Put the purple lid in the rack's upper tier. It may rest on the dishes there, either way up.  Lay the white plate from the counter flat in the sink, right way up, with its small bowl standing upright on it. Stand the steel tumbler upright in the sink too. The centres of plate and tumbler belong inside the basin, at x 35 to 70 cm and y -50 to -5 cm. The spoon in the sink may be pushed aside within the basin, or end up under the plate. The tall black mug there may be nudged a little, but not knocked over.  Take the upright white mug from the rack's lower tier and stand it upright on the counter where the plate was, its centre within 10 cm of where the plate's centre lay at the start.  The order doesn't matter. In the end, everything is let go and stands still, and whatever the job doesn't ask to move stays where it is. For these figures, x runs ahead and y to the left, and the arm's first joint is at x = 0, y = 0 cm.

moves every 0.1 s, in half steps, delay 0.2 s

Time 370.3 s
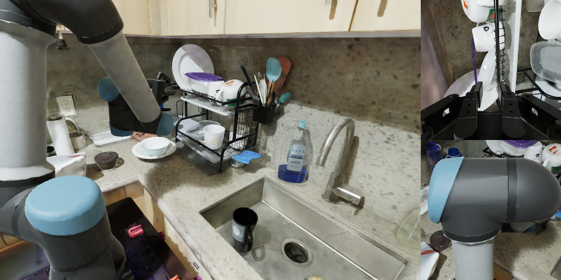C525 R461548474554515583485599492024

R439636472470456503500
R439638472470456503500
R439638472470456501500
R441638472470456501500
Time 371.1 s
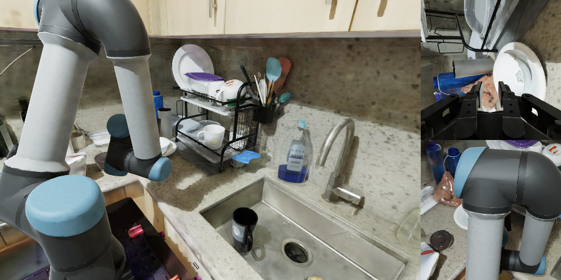C525 R437596463505547588499588453024

R484616498494490501500
R496584502
R498564502
R500530500
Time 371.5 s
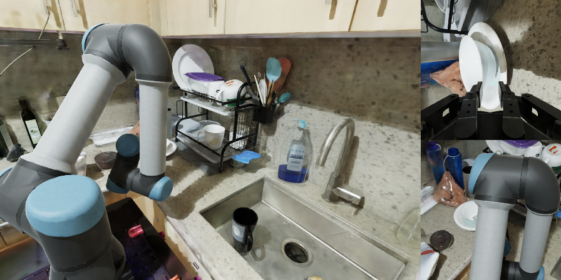C525 R432618461494554584504584446024

R500514500
hold
hold
hold
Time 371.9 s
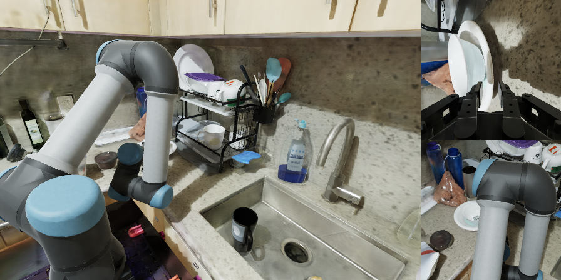C525 R432624461494554584504584446024

R499512514
R501522528
R499532544
R499534546
R497532545
R496530539
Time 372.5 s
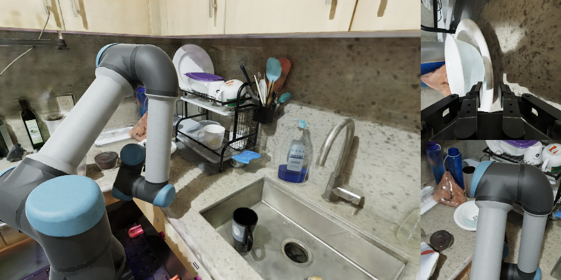C525 R432628468494554584504584446024

R496518522498500500476
R499510510498500500476
R500502500498500500477
R500504500498500500489
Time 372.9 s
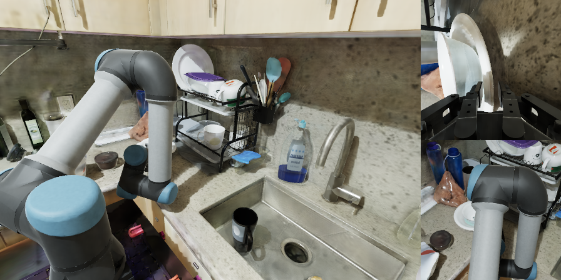C525 R431632473494554584504584446017

R500504500498500500490
R500504498500500500490
hold
R500504498
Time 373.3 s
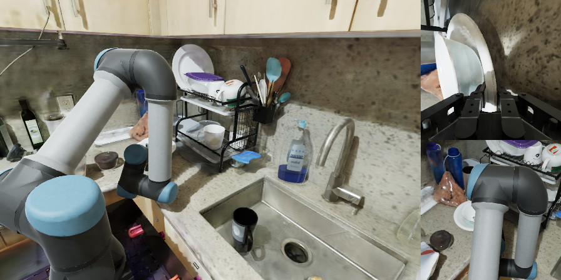C525 R431632473494554584504584446010

hold
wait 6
R502492496
R503480492502498500490
R508456483504496500490
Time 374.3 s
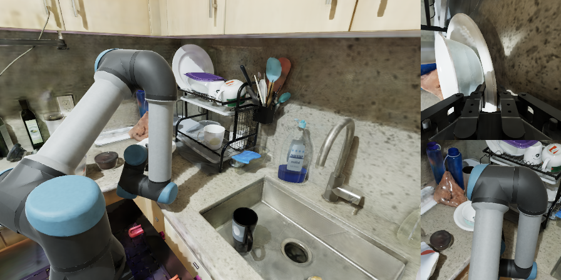C525 R431632473494554584504584446010

R512438479508494501490
R529428467508490501490
R542430458508488501490
R566434441508484499490
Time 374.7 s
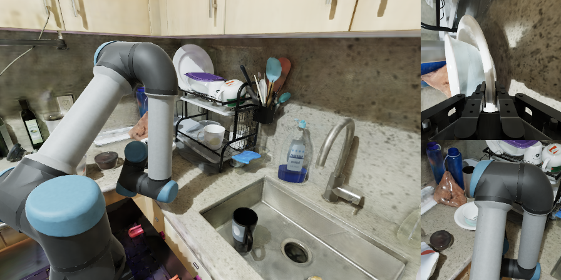C525 R433625470491553585505585448011

R579434432506484499490
R593440422506482497490
R594442420504482498490
R587454425504484498490
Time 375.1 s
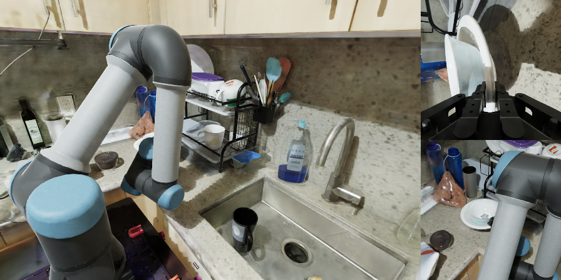C525 R447613457481550584510586451011

R578460434504488500490
R568474441504490498490
R567478443504492498490
R565484445504492498490
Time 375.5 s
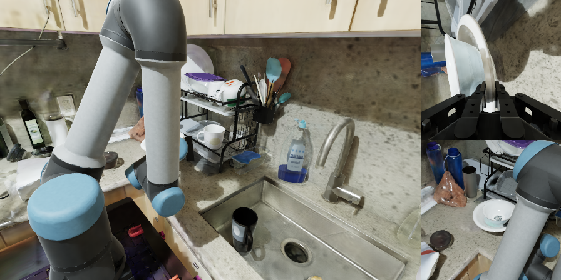C525 R460607445474550583513587452011

R563486445504492498490
R567490445504492498490
R569490443502492498490
R578490436502492498490
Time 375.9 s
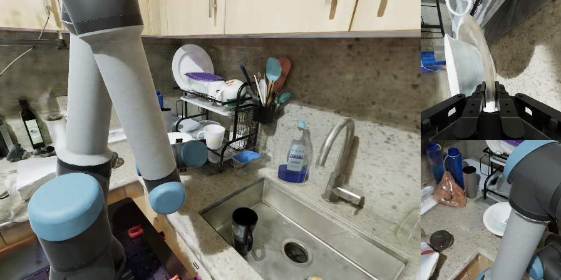C525 R471606434469549582516587454011

R585488429502492496490
R600490417502492496490
R609492410502492496490
R619496403
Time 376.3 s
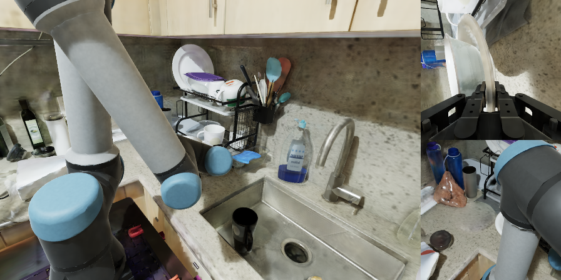C525 R484605422465549580518587455011

R621498405502500498490
R625504407500508498490
R625506409500512498490
R627512409500518498490
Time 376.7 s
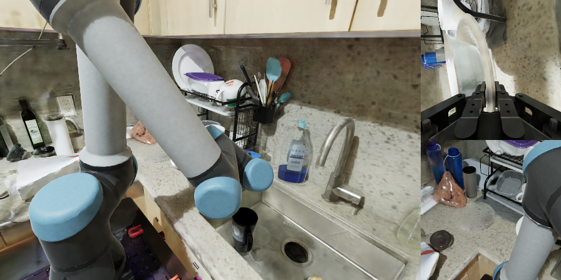C525 R505604404463549579520587456011

R630514410500522498490
R630520414498530498490
R632520416498532498490
R632522418498536498490
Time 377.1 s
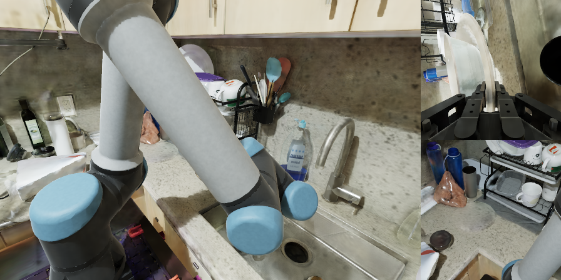C525 R527606388473549583515587453011

R634522418498536498490
R627522421498536498490
R623520423500532500490
R604526435500528498490
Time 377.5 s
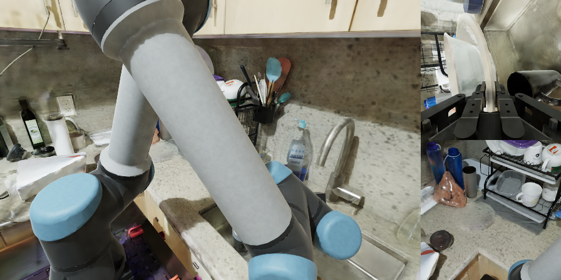C525 R551611373491551586505586449011

R591534444500526498490
R564554461498522498490
R551572469498520500490
R532578483498514500490
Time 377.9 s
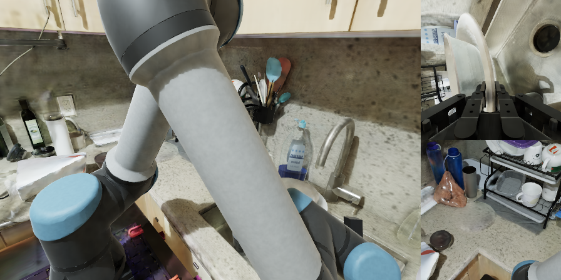C525 R568616362506552585496586448011

R523576488500512500490
R513556493500508498490
R512542495500506498490
R508518497
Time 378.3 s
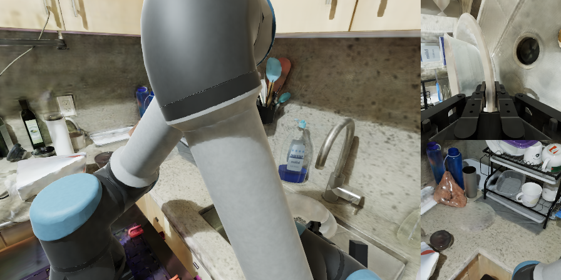C525 R574630359513553584491585448011

R506508499
R504498500
R504498500
R504498500
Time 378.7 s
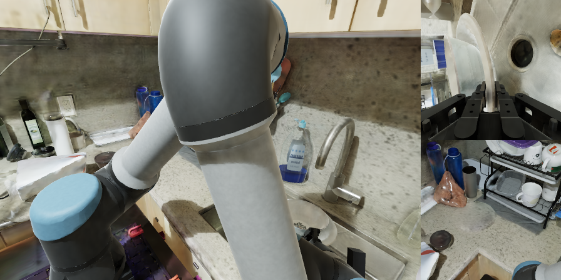C525 R575634358515553583490585448011

R504498500
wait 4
R500512500
R500522500
R500546500498502500490
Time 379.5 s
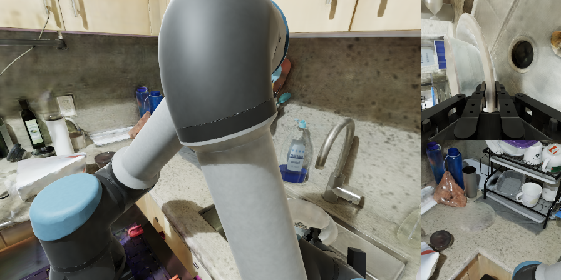C525 R575634358515553583491585448011

R500558500
R502580502496502500490
R502588504496500502490
R507590505488496503490
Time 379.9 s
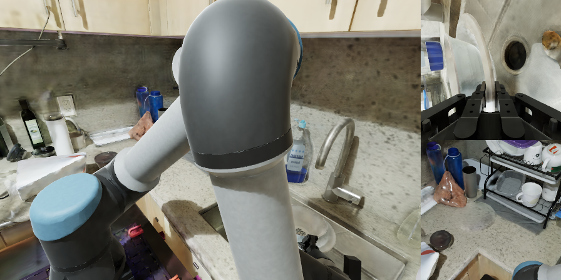C525 R575643358516554583490584447011

R509582505484490504490
R511566505482488502490
R508554503484490502490
R502540502488494501490
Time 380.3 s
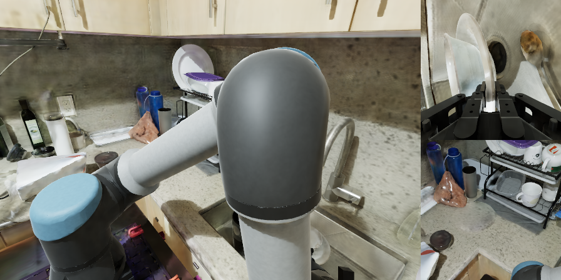C525 R576658359513560579491580441011

R500534500490496503490
R498520500
R498510502
R498502502
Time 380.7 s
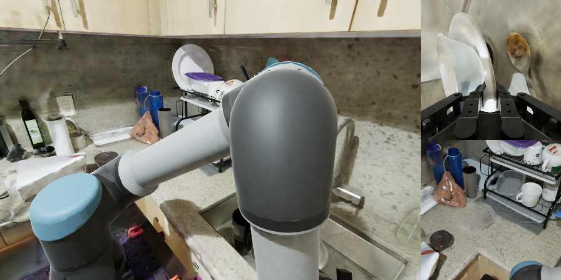C525 R577665359510565575492576436010

R498502502
R496502500
R496502500
R498502500
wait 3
R498502496498500500520
R497502490496500500520
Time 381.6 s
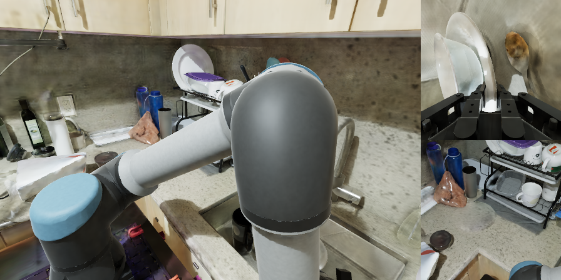C525 R577666359509566575492575435010

R498502484494500501520
R500500480494500501511
R499488470492502501500
R498478460490506499500
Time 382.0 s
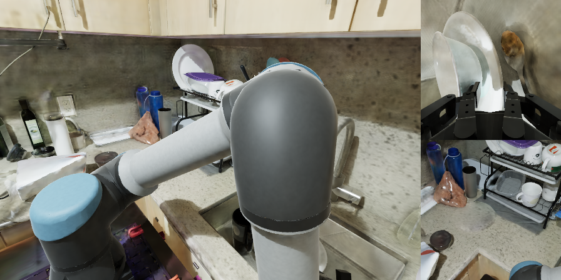C525 R576666357508568573492574433030

R498458456490510499500
R498448458490510497500
R498420476493508495500
R495404490495506490500
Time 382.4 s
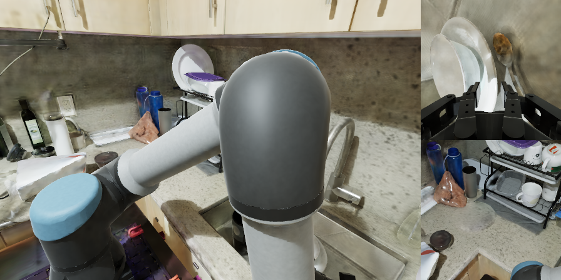C525 R576662351511572569489569429030

R496396502499506488500
R496404502499506488500
R498426500499504492500
R498444500497502494500
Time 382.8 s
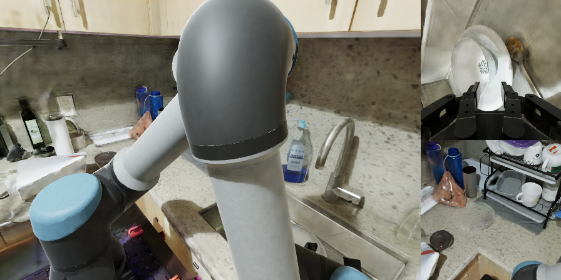C525 R575646350517573566490568427030

R500472498
R500486500
hold
hold
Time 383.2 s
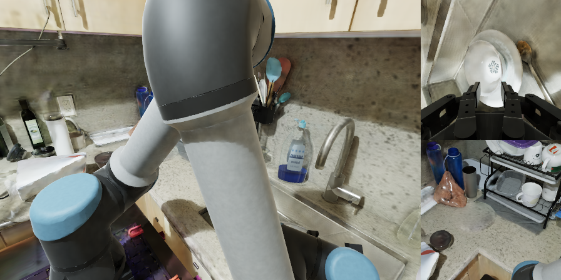C525 R574638350520573565492567426030

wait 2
R495484507500500496500
R489470513499500492500
R477440530498496484500
R468422543496494478500
R454398561493490471500
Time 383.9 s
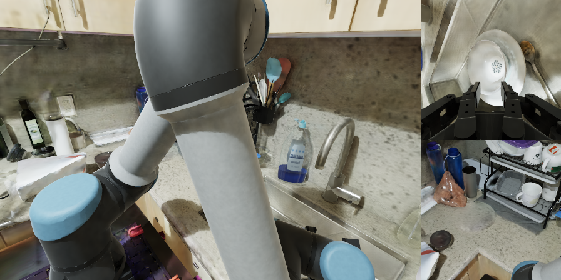C525 R573634351522573565494567426030

R447388570493490469500
R436390583493490467500
R431402591491492467500
R420428603491492467500
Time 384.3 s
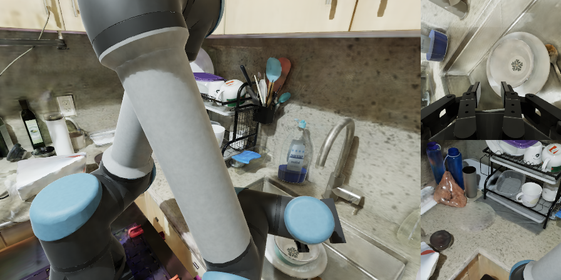C525 R564616362532571563510564424030

R415442609491494469500
R409460616491494471500
R408466618491496473500
R408472618491494473500
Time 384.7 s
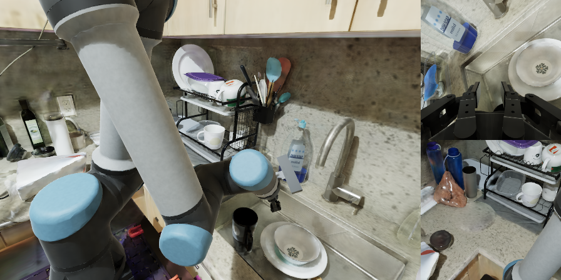C525 R548602384545566560527554420030

R407474616491496473500
R407474616491496473500
R405474616491496473500
R405474616491494473500
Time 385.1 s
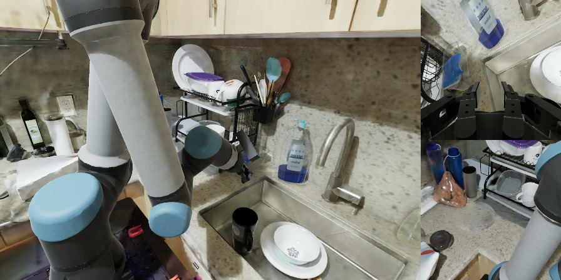C525 R533597403553561558537545419030

R405476616491494473500
R408476618491496475500
R408474618491496473500
R410474620491496473500
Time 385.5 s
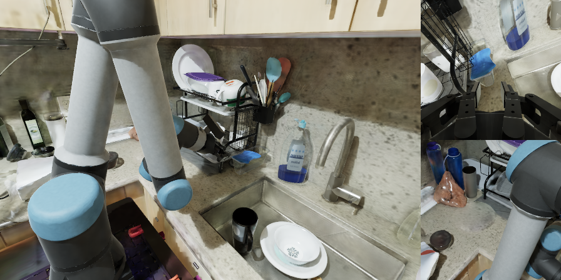C525 R513591427563553557548531418030

R414476619491494473500
R445486626494492479500
R475498629494490483500
R513512623495490488500
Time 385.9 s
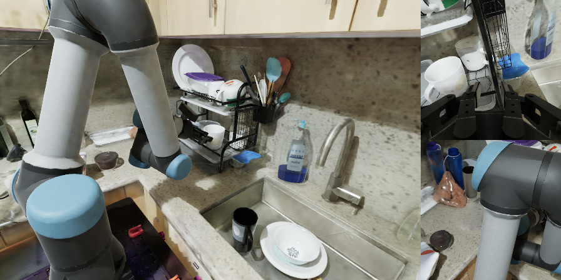C525 R498586449569545557555518418030

R528518612495490490500
R532516581497492494500
R522514560498494496500
R511508527
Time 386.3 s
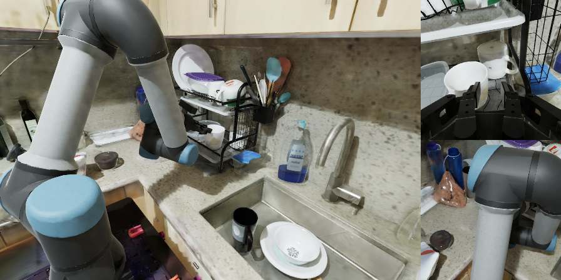C525 R501588467569542559560513421030

R503508514
R500504500
R500504502
hold
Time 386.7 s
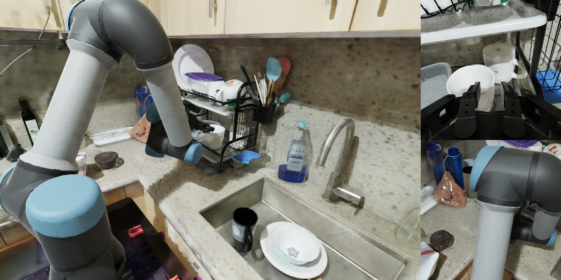C525 R503589472568541560562512422030

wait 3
R513504513
R527508523
R550514539
R561516548
R561526548
R552534541
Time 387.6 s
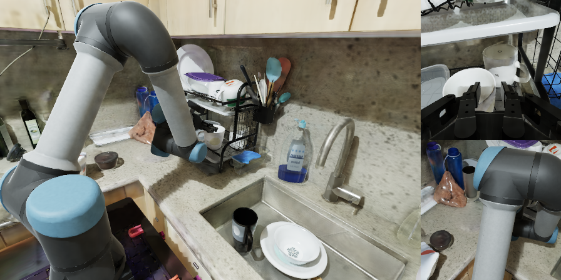C525 R509590477568542560562512422030

R534540523
R522540514
R508526503500500502470
R504512502500500502470
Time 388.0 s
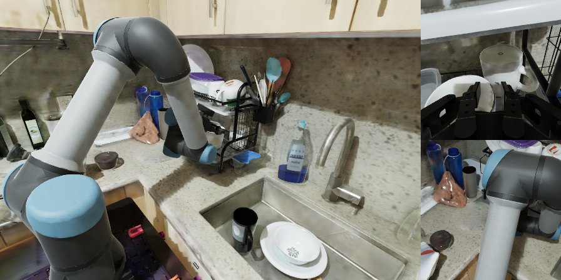C525 R517597484568542560562512422030

R502500500500500502470
R502498500502500500485
R502498500502500500491
R502498500500500500491
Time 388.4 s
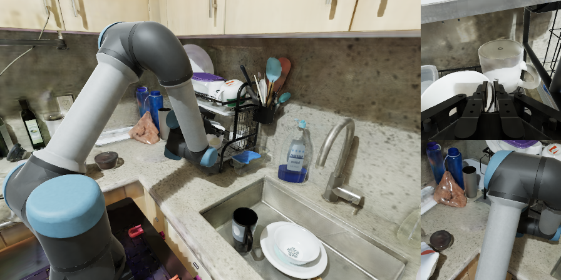C525 R518599485568542560562512422009

R500500500500500500491
hold
hold
R498484496
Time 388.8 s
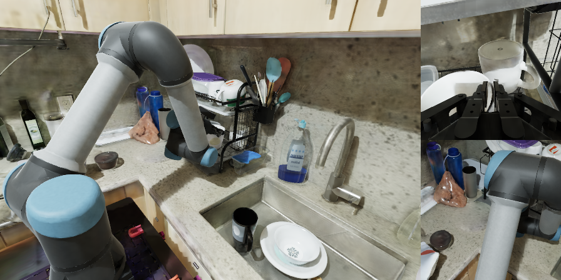C525 R518599485568542561562512422009

R495468494
R485452487
R476448482
R448462465
